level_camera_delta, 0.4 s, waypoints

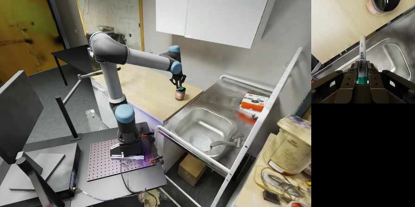R 181 600 1032, 19 98 -7, 95 -17 27, 13. Camera 833, 0 60 80, 100 0 0

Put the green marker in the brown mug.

R529501608453457488487
